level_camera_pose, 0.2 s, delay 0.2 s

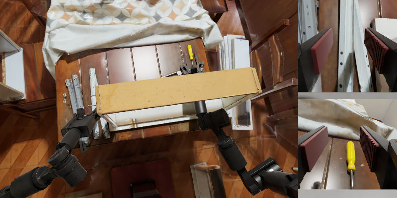R 273 911 459, -4 26 96, 96 -26 11, 44. L -178 934 187, 8 83 55, 98 -18 13, 44. Camera 994, 8 97 25, 100 -8 0
R568728365496526596596474511044 L456734297508583555598482513044

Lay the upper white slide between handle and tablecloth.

R568728365496526596596474511046 L456741301508583555598482512043
